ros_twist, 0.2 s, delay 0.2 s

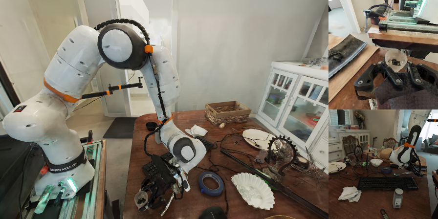R 240 -172 34, -86 -15 -49, -17 98 0, 49. Camera 238 -499 609, 28 85 -45, 95 -32 -1

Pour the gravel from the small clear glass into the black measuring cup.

twist: {linear: {x: 0.011, y: 0.031, z: 0.164}, angular: {x: 0.00, y: -0.01, z: -0.01}}
gripper: {position: 0.009}
